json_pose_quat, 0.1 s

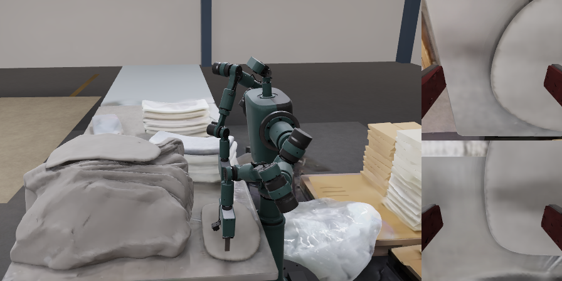R 193 -22 90, 0 0 -100, 3 100 0, 71. L 246 422 91, 1 0 -100, -3 -100 0, 71. Camera 441 1714 971, -10 -93 -34, -99 11 0
{"right": {"position": [0.193, -0.022, 0.090], "rotation": [0.001, -0.013, -1.000, -0.002], "gripper": 0.071}, "left": {"position": [0.246, 0.422, 0.091], "rotation": [0.001, -1.000, 0.015, -0.005], "gripper": 0.071}}

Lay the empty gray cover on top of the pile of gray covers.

{"right": {"position": [0.194, -0.023, 0.078], "rotation": [0.001, -0.012, -1.000, -0.002], "gripper": 0.047}, "left": {"position": [0.236, 0.422, 0.081], "rotation": [0.001, -1.000, 0.010, -0.001], "gripper": 0.047}}
